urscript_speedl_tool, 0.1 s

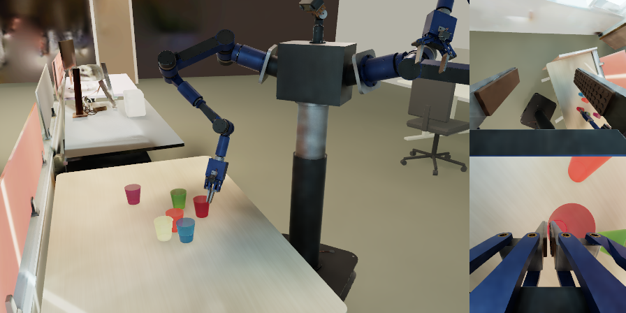R -113 808 1657, -24 93 -28, -93 -14 35, 3. L 606 181 1301, -30 82 -49, -94 -35 0, 75. Base. Head -47 46. Camera 893, 0 34 94, 100 0 0

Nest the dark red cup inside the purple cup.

speedl(in_tool([0.004, -0.002, -0.065, 0.02, -0.04, 0.02]), a=5) # right
rq_move(255) # right
speedl(in_tool([0.000, 0.000, 0.000, 0.00, 0.00, 0.00]), a=5) # left
rq_move(0) # left
set_base([0.000, 0.000, 0.00])
set_head([0.00, 0.00])
